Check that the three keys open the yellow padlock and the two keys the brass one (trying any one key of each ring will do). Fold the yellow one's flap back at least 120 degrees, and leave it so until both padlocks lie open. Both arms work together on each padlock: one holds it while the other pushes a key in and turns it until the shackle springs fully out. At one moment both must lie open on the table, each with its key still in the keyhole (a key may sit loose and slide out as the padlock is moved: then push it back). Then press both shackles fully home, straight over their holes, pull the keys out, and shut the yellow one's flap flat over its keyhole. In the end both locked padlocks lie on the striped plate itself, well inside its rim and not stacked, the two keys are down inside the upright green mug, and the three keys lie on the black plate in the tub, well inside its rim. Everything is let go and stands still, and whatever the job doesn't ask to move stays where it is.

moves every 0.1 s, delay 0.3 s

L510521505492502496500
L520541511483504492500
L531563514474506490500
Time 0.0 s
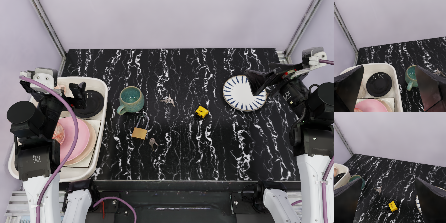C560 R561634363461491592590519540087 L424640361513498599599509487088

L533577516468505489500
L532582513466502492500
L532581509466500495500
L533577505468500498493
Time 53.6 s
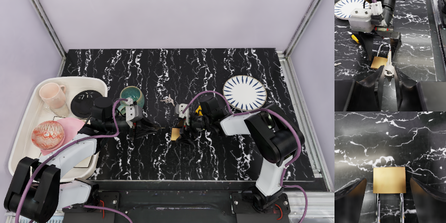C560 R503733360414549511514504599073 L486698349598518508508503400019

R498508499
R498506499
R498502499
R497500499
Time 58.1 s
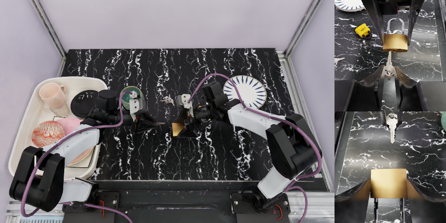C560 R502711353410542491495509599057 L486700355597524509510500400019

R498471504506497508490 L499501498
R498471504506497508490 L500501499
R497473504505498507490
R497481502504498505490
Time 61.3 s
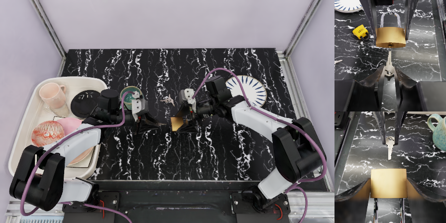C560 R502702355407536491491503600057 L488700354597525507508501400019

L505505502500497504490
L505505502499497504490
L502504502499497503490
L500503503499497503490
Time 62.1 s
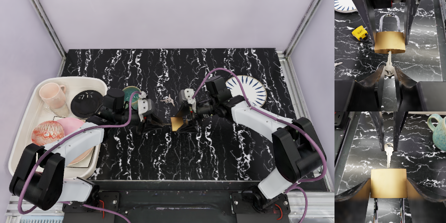C560 R502702355407536491491503600057 L491700354596528508508502400019

L499502500
hold
hold
hold
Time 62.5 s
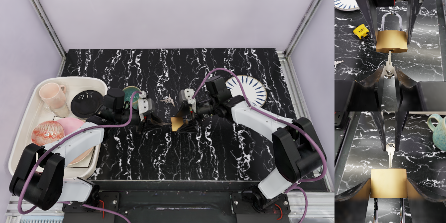C560 R502702355407536491491503600057 L491700354595530509509502400019

hold
L502500499
L503500498
L504500498
L504500500
L503500501
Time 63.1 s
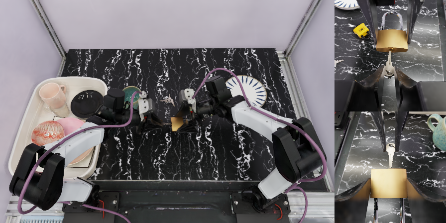C560 R502702355407536491491503600057 L491700354595530510510502400019

L502499502
L502499502
L501499502
L501499502
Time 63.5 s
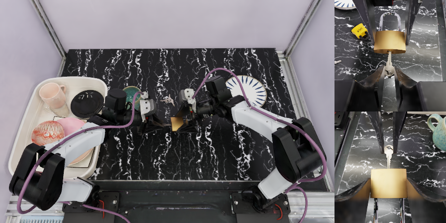C560 R502702355407536491491503600057 L492701354595531509509501400019

L501499502
L501499501
L501499501
hold
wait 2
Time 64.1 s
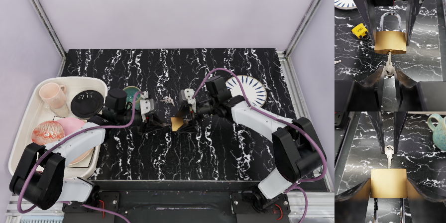C560 R502702355407536491491503600057 L492701354595530509510501400019

hold
L504500500
L507501501500500501490
L510501501
L511501502500499502490
L511501502
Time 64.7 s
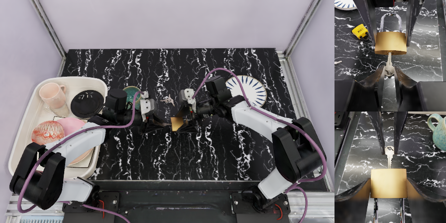C560 R502702355407536491491503600057 L493701354595530510510501400019

L510501503
L508501503
L505500503
L502500502
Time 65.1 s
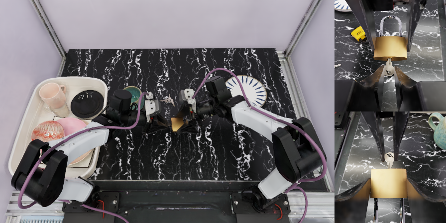C560 R502703354407536491491504600057 L496701354595531510509503400019

L501499502504499502490
L501499502510500503490
L501499501515501503490
R499498500 L500499501519501503490
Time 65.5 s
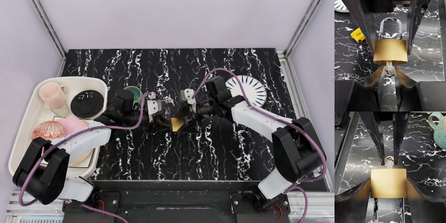C560 R502703354407537491492504600057 L497702354594531510510502400019

R498498499 L499499499521502503490
R498498498 L498499499522502503490
R498498498 L498499499523502503490
R498498498 L498500499523502503490
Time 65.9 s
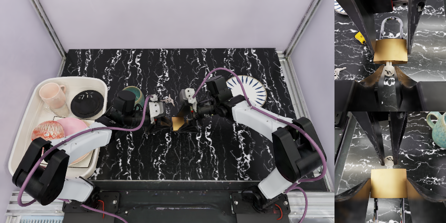C560 R502703355407537492493504600057 L498702355594532513509512401019

R498498498 L498500499523502503490
R498499498 L498500499523502503490
R498499498 L498500499523502503490
R499499498 L498500499523502503490
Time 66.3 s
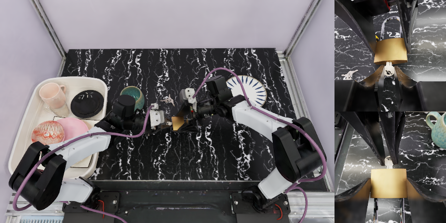C560 R502703355407537492493503600057 L498702355594531517507530405019

R499499497 L498500499523502503490
R499499497 L498500500522502503490
R499499497 L498500500523502503490
R499499497 L498500500523502503490
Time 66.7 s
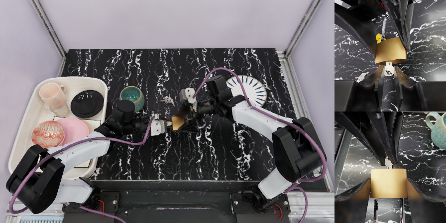C560 R502703355407536492493503600057 L498702354594529520504548412019

R499499497 L498500500523502503490
R499499497 L498499500523502504490
R499499497 L498499500523502504490
R499499497 L498499500523501503490
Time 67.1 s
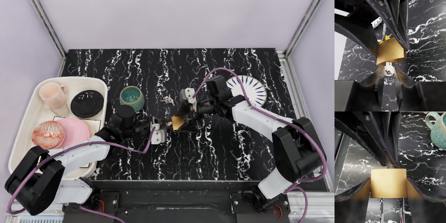C560 R502703356407537493493503600057 L498702354594527523501563422019

R499499496 L498499500518501502490
R499500496 L499499500513500502490
R499500496 L499499500508500501490
R500500496 L499499500505500501490
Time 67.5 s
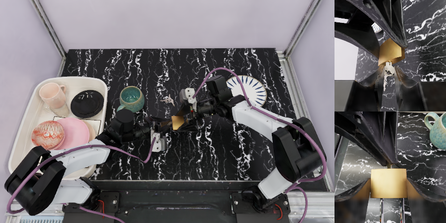C560 R502703356407537493493502600057 L498702354594524525498576435019

R500500496 L499499500497499500490
R500500495 L499500500490498499490
R500500496 L499500500483498498490
R500500496 L499500500477497498490
